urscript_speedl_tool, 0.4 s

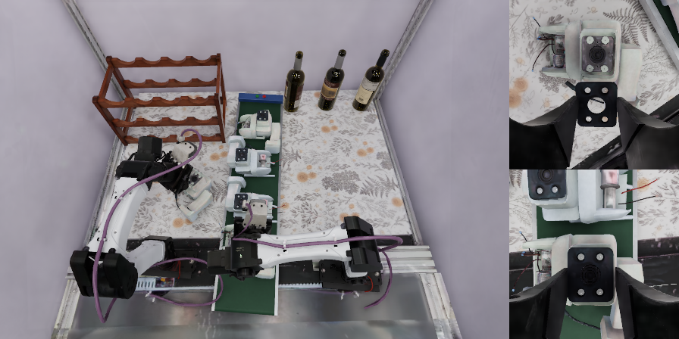R -6 820 233, 6 67 74, 100 0 -7, 50. L -247 832 415, 36 82 43, 77 -1 -63, 43. Camera 987, 0 88 48, 100 0 0

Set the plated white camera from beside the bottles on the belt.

speedl(in_tool([0.000, -0.001, 0.000, 0.02, -0.01, 0.00]), a=5) # right
rq_move(232) # right
speedl(in_tool([0.000, 0.000, 0.000, 0.00, 0.00, 0.00]), a=5) # left
rq_move(255) # left
